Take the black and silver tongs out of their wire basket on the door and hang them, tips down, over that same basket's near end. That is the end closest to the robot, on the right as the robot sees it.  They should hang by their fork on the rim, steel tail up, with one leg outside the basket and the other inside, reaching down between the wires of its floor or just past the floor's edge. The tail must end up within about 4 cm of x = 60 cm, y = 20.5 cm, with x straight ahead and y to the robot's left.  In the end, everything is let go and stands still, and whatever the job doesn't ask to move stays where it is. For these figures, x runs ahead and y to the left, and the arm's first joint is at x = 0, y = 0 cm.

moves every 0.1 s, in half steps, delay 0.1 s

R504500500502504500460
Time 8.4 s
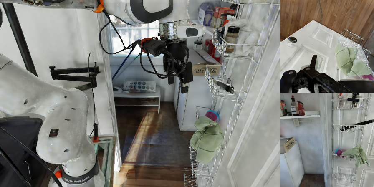C532 R533574372515598488470516594088e410506338

R508500500502510500460
R516498500506522502460
R526498501508532504460
R542494503512548506469
R554492508516560508478
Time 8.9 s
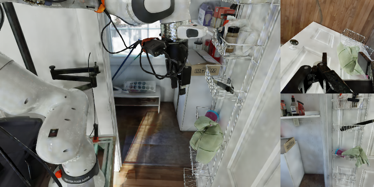C532 R534574371514598488479515597053e412505339

R564490512518572510488
R570490514520578513500
R572488514520582513500
R572488514522584515500
R570486514522586515500
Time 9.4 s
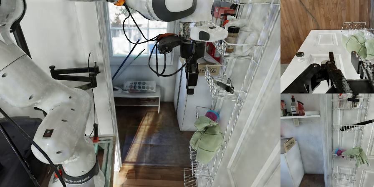C532 R544573371508600495522503597036e423501344

R568486516522586517500
R568484516522586517500
R568484516522586517500
R568484516522586517500
R568484516522586515500
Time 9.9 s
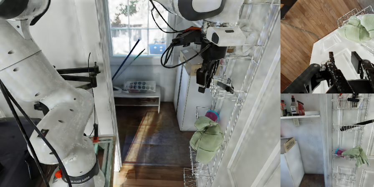C532 R557572372502600506569494572036e436498346

R568484514524586515500
R570484514524586515500
R572484514524586513500
R576486516524586513500
R576486516522580511500
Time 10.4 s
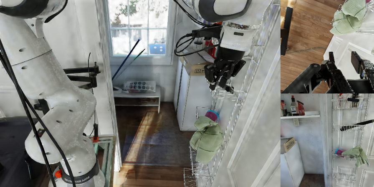C532 R567571373502598518596493526036e446497346

R574488516522576509500
R564488514518566508500
R556488514516558506500
R544488511514544506500
R534490511512532504500
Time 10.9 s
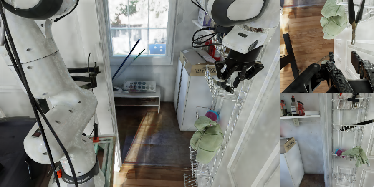C532 R577570374507596526599497484036e453498345

R526490511508520502500
R520492509506514500500
R516492510506508500500
R514492508506506500500
R512494508504506500500
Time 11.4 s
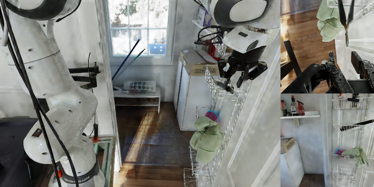C532 R580569374509596527597499475036e454498345

R512494508504506500500
R510494506
R508496504
R506498502
hold
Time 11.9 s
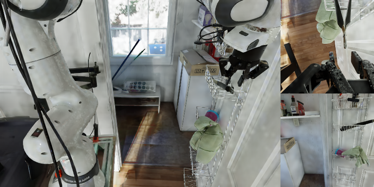C532 R581569375509595529596499472036e455498345

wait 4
R500504502
R504510506
R514522514
R521534521498502500500
R525548525
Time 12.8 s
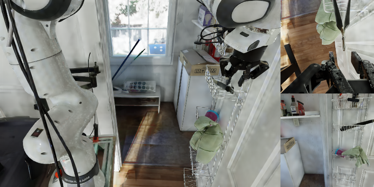C532 R582570377509595529596499472036e456498344

R525556525
R519556519
R514554512
R506542506494500498500
R500532502492500498500
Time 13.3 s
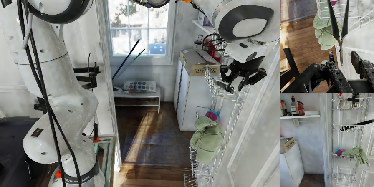C532 R587578381509595531596500471036e462499344

R496522498492500498500
R494514496492500498500
R492510494492500498500
R492510494492500498500
R492510494492498498500
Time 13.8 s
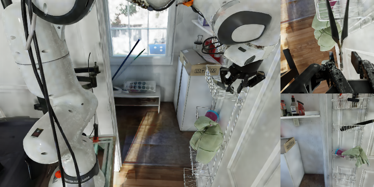C532 R587580382510595531595500470036e463499344

R492510494492498498500
R492508494494498500500
R492504494
R494500492
R496498492
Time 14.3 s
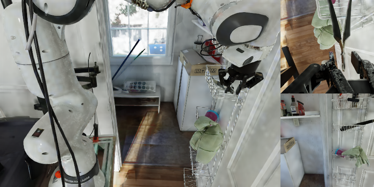C532 R587582382509595528596499471036e463499344

R498496494
R498498498
hold
hold
hold
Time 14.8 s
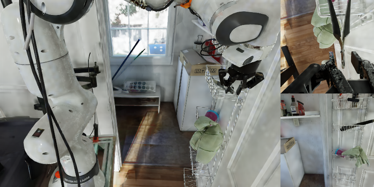C532 R586581381510596528596499471036e462499344

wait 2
R500500500500500500465
R500500500500500500465
R500500500500500500468
R500500500500500500477
R500500500500500500486
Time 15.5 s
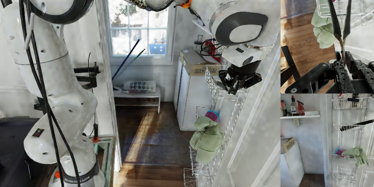C532 R586581381510596528596499471010e462499344

R500500500500500500495
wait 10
R500492500
R500484500502500498496
R500462498506500498496
R500440498508500496496
R494420498512498494496
R486406504514494492496
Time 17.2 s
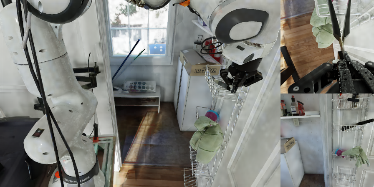C532 R587578380512595528595497470005e460499344

R468416509510482484496
R454428515505472478496
R431448526495462468496
R413462534485456462496
R405460543473454455496
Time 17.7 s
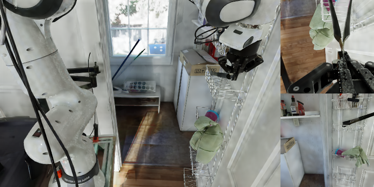C532 R582565381520593529597485481005e449498346

R401454549465454453496
R404440553455456455496
R404434555445456458495
R410432558439456464494
R420428558435458466495
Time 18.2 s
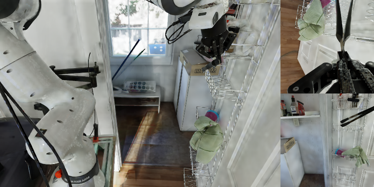C532 R568553391541590515589457512005e426501351

R439418552435464468496
R451410549433466472496
R461404551433468474496
R471400553431470476496
R480400555431470478496
